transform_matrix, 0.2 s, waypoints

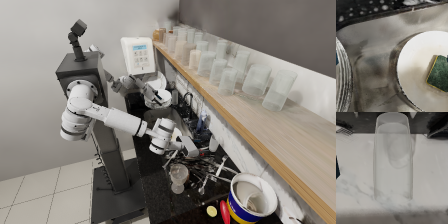R 638 -323 248, 91 6 -40, -6 100 0, 94. L 481 183 336, 65 -18 -74, -26 -97 1, 94. Camera 180 -932 1083, 25 76 -60, 95 -31 0
right matrix: -0.402 -0.063 0.913 0.638 -0.023 0.998 0.059 -0.323 -0.915 0.003 -0.403 0.248; gripper: 0.094
left matrix: 0.715 -0.257 0.650 0.481 -0.186 -0.966 -0.178 0.183 0.674 0.006 -0.739 0.336; gripper: 0.094

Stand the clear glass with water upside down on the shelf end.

right matrix: -0.401 -0.069 0.914 0.655 -0.016 0.998 0.069 -0.320 -0.916 0.013 -0.401 0.240
left matrix: 0.717 -0.263 0.646 0.480 -0.191 -0.965 -0.181 0.180 0.671 0.006 -0.742 0.334
